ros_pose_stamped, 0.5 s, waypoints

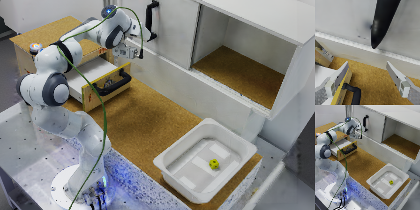R 481 176 362, 68 11 -72, 26 -96 10, 76. Camera -614 -868 1264, 58 47 -66, 67 -74 6
pose: {position: {x: 0.4807, y: 0.1758, z: 0.3616}, orientation: {x: -0.918, y: -0.142, z: -0.371, w: 0.004}}
gripper: {position: 0.0765}

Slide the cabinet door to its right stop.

pose: {position: {x: 0.5644, y: 0.1573, z: 0.3960}, orientation: {x: -0.906, y: 0.000, z: -0.423, w: 0.001}}
gripper: {position: 0.0795}
